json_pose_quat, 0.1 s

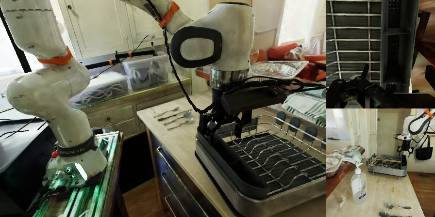R 472 -144 184, -1 0 -100, -99 -15 1, 85. Camera 284 -546 509, 5 90 -43, 99 -11 -11
{"arm": {"position": [0.472, -0.144, 0.184], "rotation": [0.002, 0.758, -0.653, -0.004], "gripper": 0.085}}

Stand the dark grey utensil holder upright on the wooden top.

{"arm": {"position": [0.470, -0.143, 0.162], "rotation": [-0.002, 0.762, -0.647, -0.002], "gripper": 0.084}}
